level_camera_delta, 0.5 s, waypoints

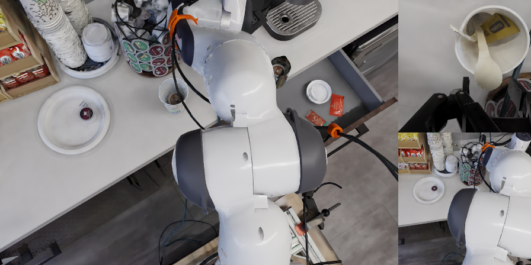R 39 946 555, -10 99 10, -73 0 -69, 52. Camera 1086, 0 96 26, 100 0 0

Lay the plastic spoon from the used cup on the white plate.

R500508498500499500479
